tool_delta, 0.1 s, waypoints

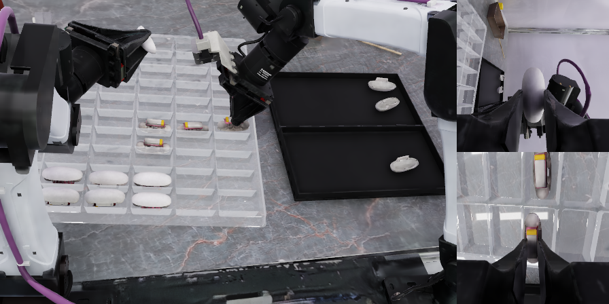R 114 654 621, -51 85 -14, -10 11 99, 13. L -60 533 650, 42 2 91, -1 -100 2, 22. Camera 713, 12 77 63, 99 -16 0

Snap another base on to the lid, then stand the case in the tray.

R525500466500511507487 L500499500500500500478
